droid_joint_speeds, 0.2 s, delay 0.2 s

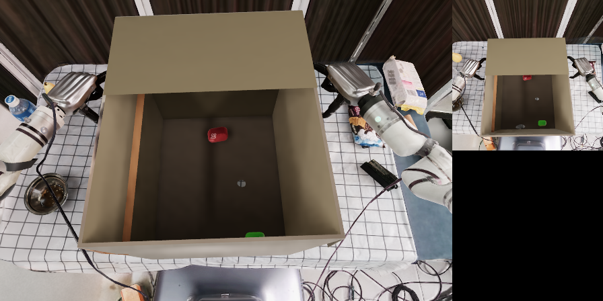R joints 58 -68 12 -52 -96 37 47, 612 -249 285, 12 66 -75, 89 27 38, 106, tips -18 63 141, -23 159 140, -27 81 82, -41 81 70, -57 80 61. L joints -66 -69 17 -54 73 50 -48, 605 251 285, 20 -52 -83, 91 -21 35, 103, tips -17 61 142, -10 153 146, 9 80 89, 27 80 84, 43 78 76. Camera 207 -32 882, 40 1 -92, -2 -100 -2

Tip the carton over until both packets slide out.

[0.05, 0.11, -0.03, -0.02, -0.07, -0.02, 0.15, 0.00, 0.000, 0.000, 0.000, 0.000, 0.000, 0.000, 0.000, 0.000, 0.000, 0.000, 0.000, 0.000, 0.000, 0.000, 0.000, -0.04, 0.09, 0.02, 0.01, 0.12, 0.00, -0.16, 0.00, 0.000, 0.000, 0.000, 0.000, 0.000, 0.000, 0.000, 0.000, 0.000, 0.000, 0.000, 0.000, 0.000, 0.000, 0.000]
